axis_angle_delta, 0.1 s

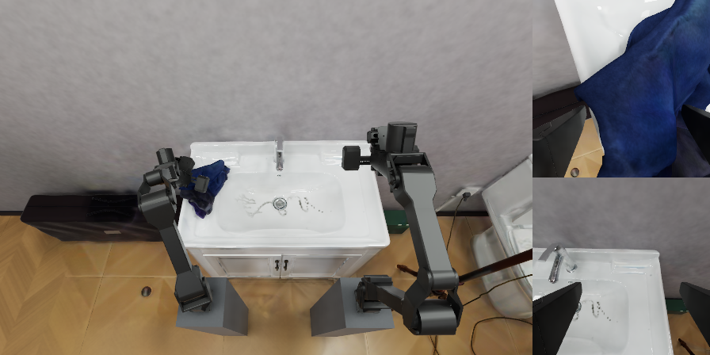R 353 -243 374, 77 1 -64, 2 -100 0, 86. L 469 360 25, 45 -17 -87, -32 -95 2, 86. Camera -117 28 1015, 52 3 -86, 1 -100 -3

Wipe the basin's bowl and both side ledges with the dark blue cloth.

right gripper: 8.6
left position: 0.0 0.0 0.0; gripper: 8.5
